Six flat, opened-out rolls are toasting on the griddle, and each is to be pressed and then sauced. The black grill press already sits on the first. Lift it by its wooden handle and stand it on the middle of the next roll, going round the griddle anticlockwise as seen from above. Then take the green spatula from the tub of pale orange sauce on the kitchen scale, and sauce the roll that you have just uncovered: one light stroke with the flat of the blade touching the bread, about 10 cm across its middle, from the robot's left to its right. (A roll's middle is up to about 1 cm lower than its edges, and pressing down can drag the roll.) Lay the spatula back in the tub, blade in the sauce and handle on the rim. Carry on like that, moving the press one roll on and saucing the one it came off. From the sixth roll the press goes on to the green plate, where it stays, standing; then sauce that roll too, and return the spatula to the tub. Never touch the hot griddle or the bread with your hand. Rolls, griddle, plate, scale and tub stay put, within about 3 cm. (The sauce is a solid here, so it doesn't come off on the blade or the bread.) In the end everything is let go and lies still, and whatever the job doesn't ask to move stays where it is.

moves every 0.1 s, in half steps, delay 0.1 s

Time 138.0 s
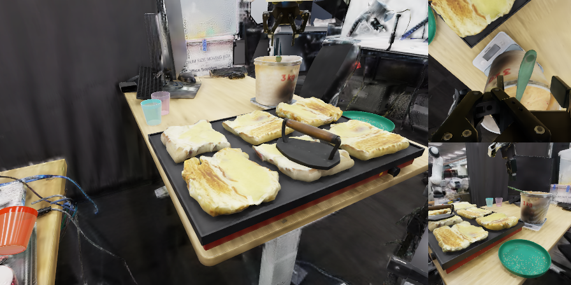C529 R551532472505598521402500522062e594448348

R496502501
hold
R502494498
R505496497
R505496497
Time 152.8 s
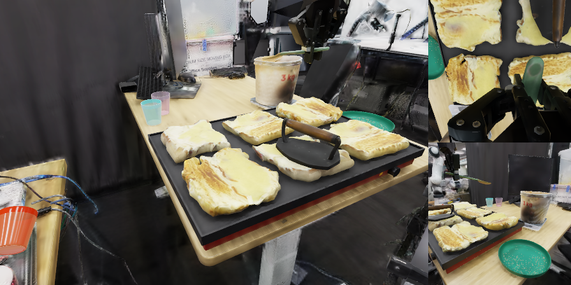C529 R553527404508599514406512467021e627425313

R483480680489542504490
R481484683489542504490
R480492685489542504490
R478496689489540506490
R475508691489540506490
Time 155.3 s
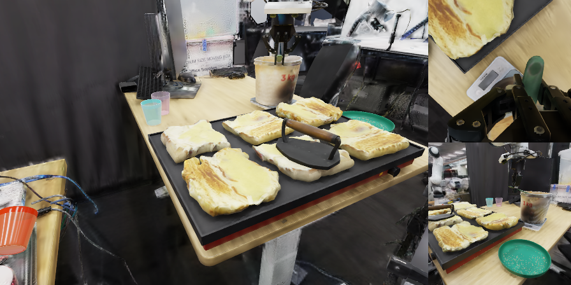C529 R552546475498600493403500524021e593470366

hold
hold
hold
hold
R500498498500498500540
R500496498500498500540
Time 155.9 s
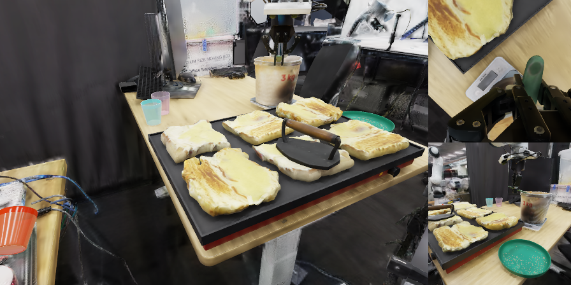C529 R552547475498600493403500524021e593471366

R500496498500498500540
R502496498500500500532
R502474498500500500522
R502452498498500500513
R502422464500496500500
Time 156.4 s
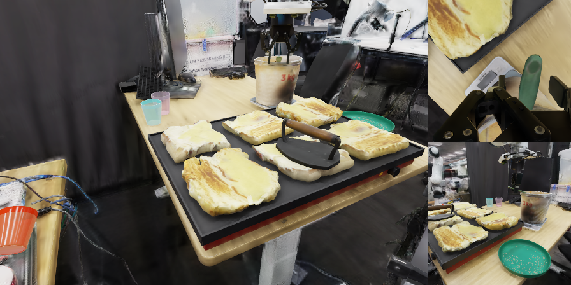C529 R551545475498600493403500523062e593469365

R499404433500494498500
R500410382502482498500
R506424337501470496500
R513454307503462496500
R518482290503458496500
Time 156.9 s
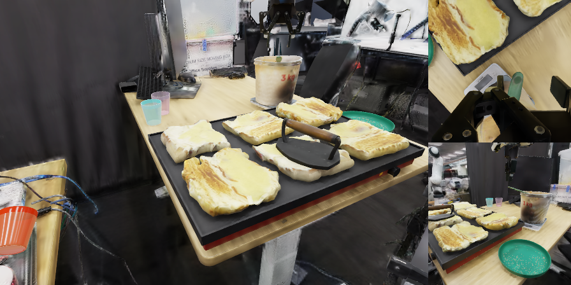C529 R547529464497600494401498513062e594457356

R528518276501456496500
R540552265499456496500
R542574266499456496500
R540578269500454498500
R530570280506454501500
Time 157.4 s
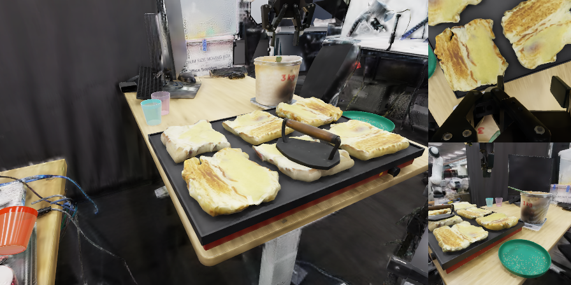C529 R545529428501600494401500485062e604434331

R524560291508452503500
R520558299510452504500
R521560307510452504500
R521562321510456504500
R520564335510458504500
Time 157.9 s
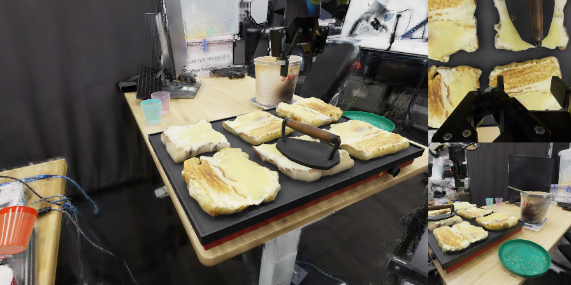C529 R544540394502600496409500458062e618426316

R520554370510470504500
R521544400510482504500
R520526441508490503500
R520516469508496503500
R517508485508498503500
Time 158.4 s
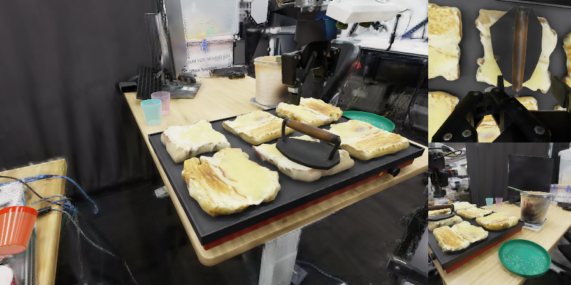C529 R545547376501600497415499447062e625425310

R514508490508498503500
R514508492508500501500
R514510492506500501500
R512508490
R508504491
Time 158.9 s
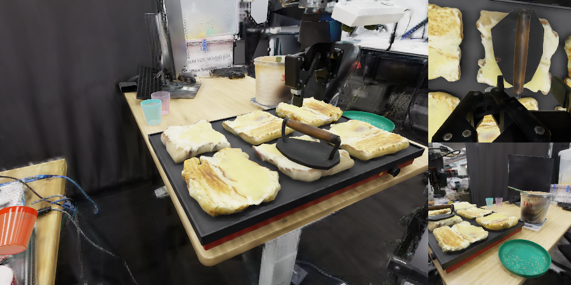C529 R546547376500600499415500447062e627424309

R503500494
hold
hold
R499500504
R499502504
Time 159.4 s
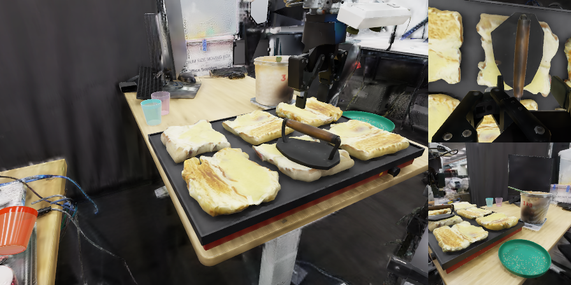C529 R547547375500600500415500447062e628424308

R499502504
hold
hold
hold
hold
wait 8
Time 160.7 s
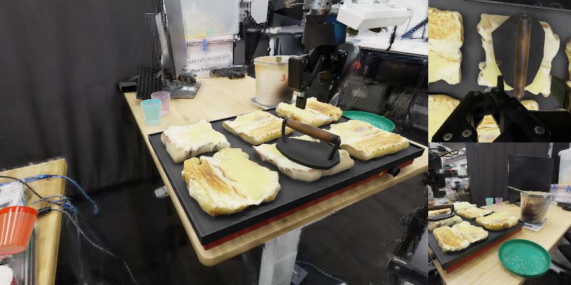C529 R547548375500600500415500448062e628424309

hold
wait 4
R503518496
R505536493
R506564491
R504588490500502502500
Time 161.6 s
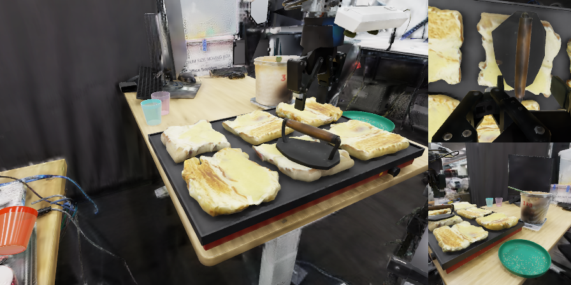C529 R547550375501600500415501448062e625425310

R504588490
R504582490
R500566490
R499554492
R499534492499502504460
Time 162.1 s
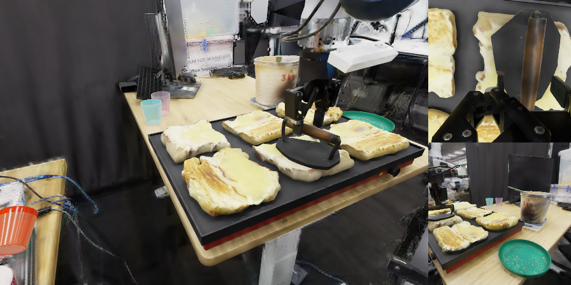C529 R547564375502600500415502448062e618426314

R499518492499502504460
R500506490499502506460
R500500490499502506460
R500498490499502506461
R500498490497502506471
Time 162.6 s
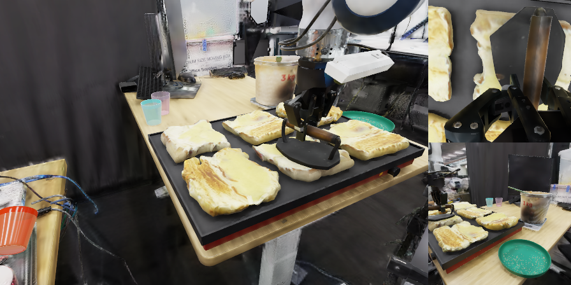C529 R547566375502600501415502448021e615426315

R504498490497502504479
R504496490497502504479
R508474491500502502479
R511450494
R548430516500508502490
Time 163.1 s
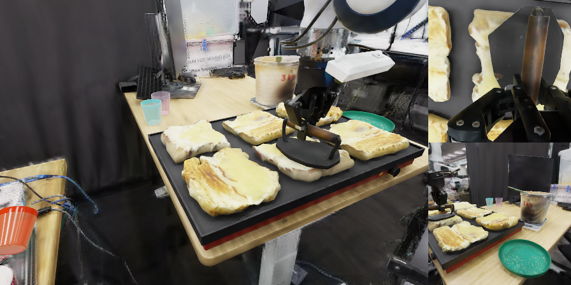C529 R547566375500600500414500448022e618426314

R586410541500514502490
R624406568502520502490
R648406586506522503490
R657418590506524503490
R659430588506524501490
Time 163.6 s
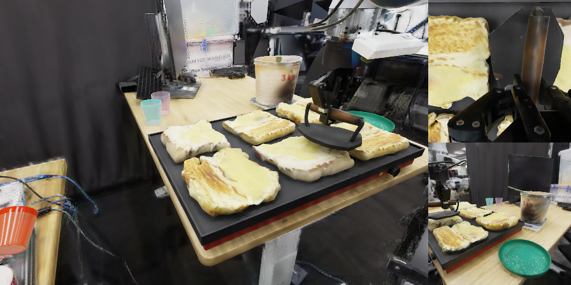C529 R567558385498600500408498461022e629425311

R650450585506522501490
R642466581506520499490
R601490562506512499490
R565508548507506497490
R529518533507500497490
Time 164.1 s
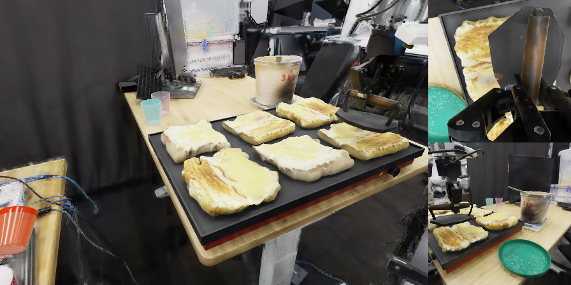C529 R590557395496600500404496473022e637425308

R509524530507498495490
R501528531507498495490
R499528532507498497490
R497528532504498499490
R495526532
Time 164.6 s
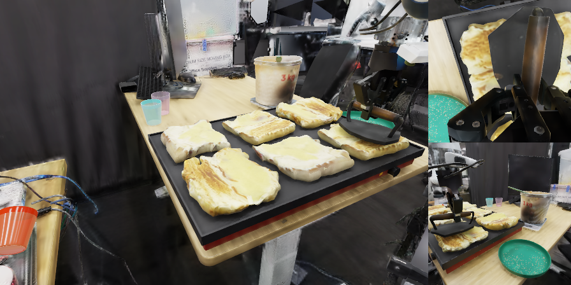C529 R593566395497600501404497474022e633425312

R496512526
R499498518506498499490
R499494518506498499490
R499492516
R499492516
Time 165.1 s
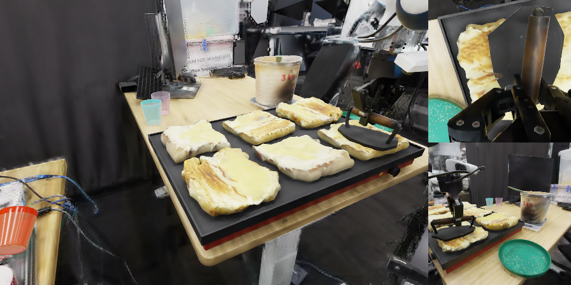C529 R593568395497600501404497474022e631425314

R499492516
R499492516
R499492516
R499492516
R501492516
R500492514
R500494510
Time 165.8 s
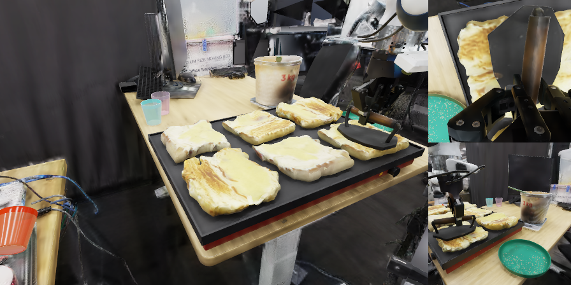C529 R593568397497600503404498472022e631425314

R501496508
R501496506
R501502506
R501510504
R501510504
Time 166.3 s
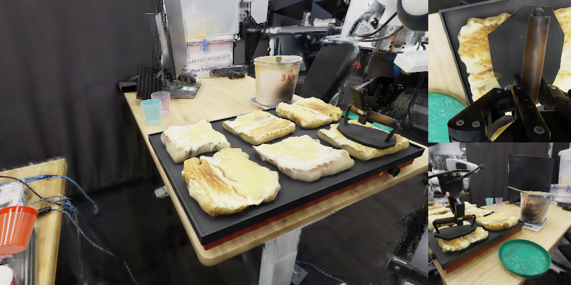C529 R593567397497600504404498473022e631425314

R501510504
R500510502
R500510502
R500510502
R500510502
R500508502
R500508502
R500508502
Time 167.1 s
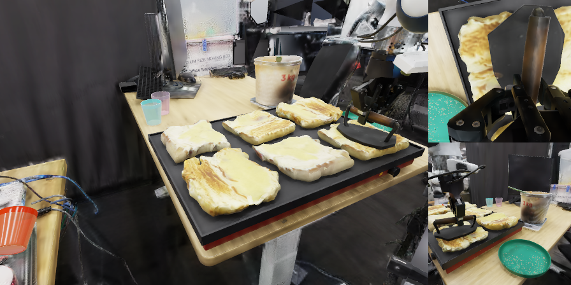C529 R593568397497600504404498473022e630425315

R500506500
R500506500
R500504500498500500540
R500502500498500500540
R500500500498498500540
R501502494496498499531
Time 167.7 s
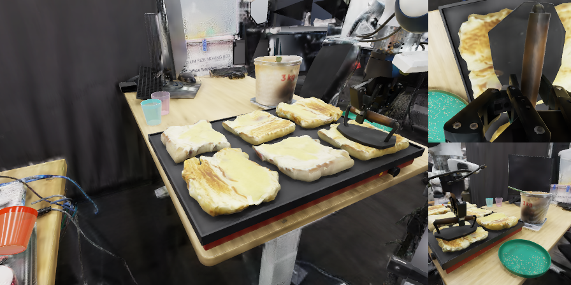C529 R593567399497600505404498473041e630425315

R500478488496498499522
R501452484496498499513
R489414502496500499500
R478382521496504499500
R460370554500512498500
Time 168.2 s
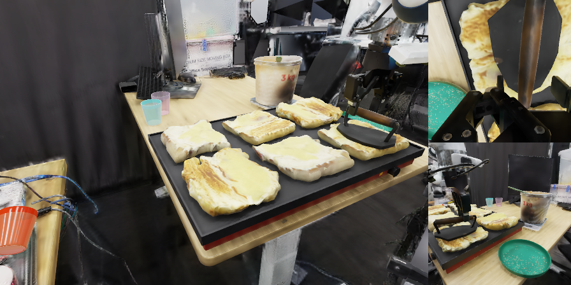C529 R591562402496600506404498474063e631425315

R450374581503520496500
R442394602505526495500
R436414615503530492500
R430434626501532492500
R422448633501532492500
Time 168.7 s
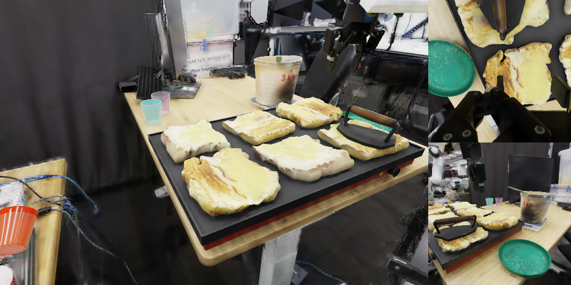C529 R578537425495599515401497489063e627426317

R417458638501532492500
R415462642501532492500
R414468646501534494500
R411472649501534494500
R416486646501534494500
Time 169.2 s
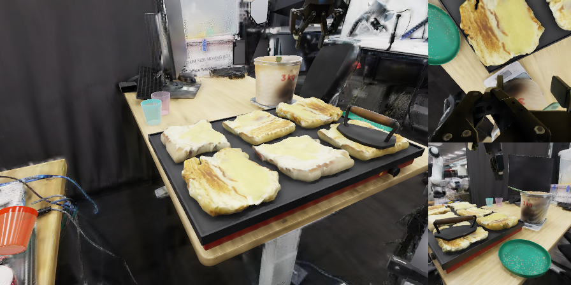C529 R562528452500598522400498508063e609433332

R423500641499532494500
R445522608497524495500
R466536579494514497500
R487528542492508499500
R499510518492506499500
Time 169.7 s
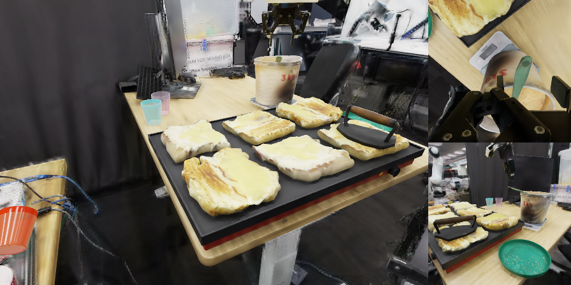C529 R550533473505597525402500519063e595446346

R506492501492506501500
R506484489491506503500
R509482485491506503500
R509486483491504503500
R509490483492504501500
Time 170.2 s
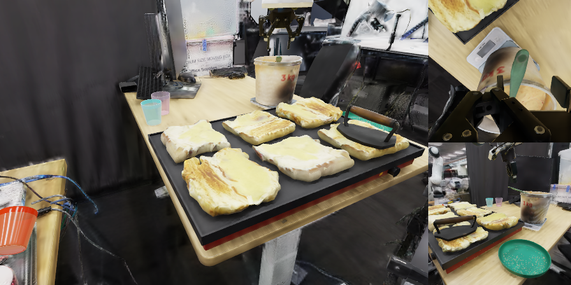C529 R550533474505597524402500521063e593449349

R507492485494502501500
R504494487
R502496490
R501498492
R501500494
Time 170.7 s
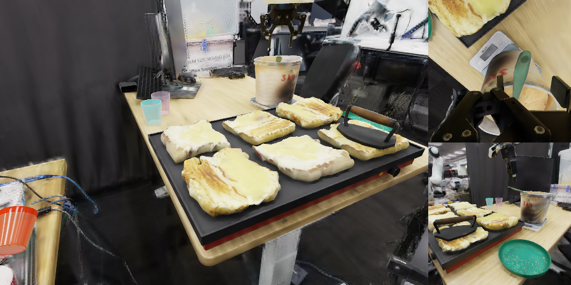C529 R551532473505598522402500522063e594449349

R503502496
R503504496
R503504496
R503504496
hold
hold
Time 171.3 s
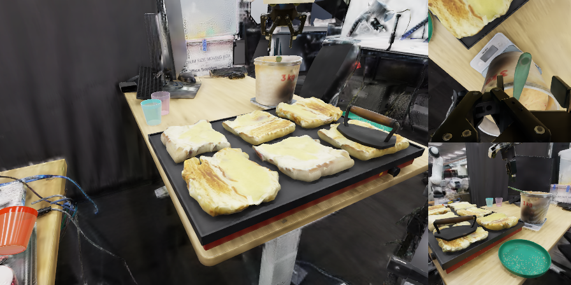C529 R551532472505598521402500522063e594449349

hold
hold
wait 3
R502520514502502500500
R504542525504504499500
R505560529
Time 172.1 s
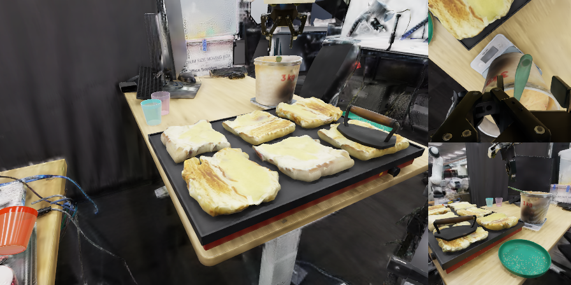C529 R551533472505598521402500522063e594449349

R504576533
R504576535502502500493
R502572535502502500493
R499550528502502502488
R496530524502502502494
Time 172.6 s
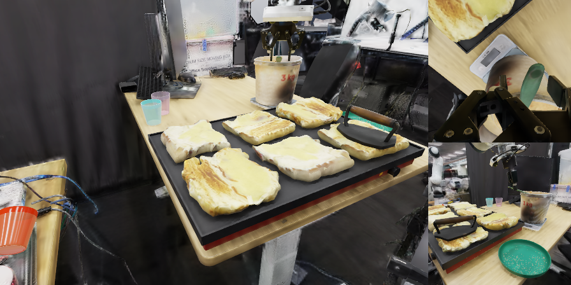C529 R553545475506597522403501524054e593452351

R495514519502500502489
R493506517502500502494
R495506517502500502487
R495506517502500502493
R495506517502500502486
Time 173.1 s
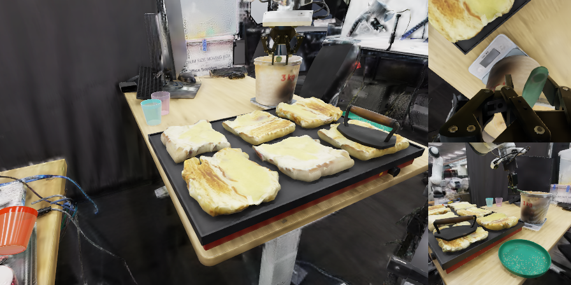C529 R553546475506597522403501524040e592453352

R495506515500500500492
R496506511500500500486
R497504508500500498493
R497502504500500498495
hold
